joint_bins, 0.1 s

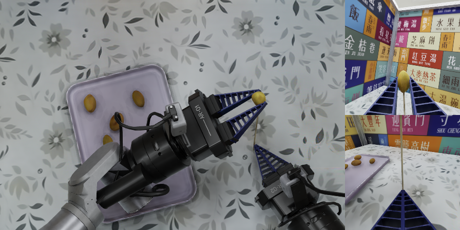R joints 14 -30 24 -94 13 -18 -62, 349 -150 55, 85 49 -19, 50 -87 0, 2. L joints -27 17 -42 -72 -8 -45 46, 391 -123 263, 37 -83 42, -93 -33 17, 22. Camera 134 28 1151, 26 -1 -97, -3 -100 0

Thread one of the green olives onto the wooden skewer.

128 128 128 129 128 127 128 0 128 128 128 128 128 128 127 87
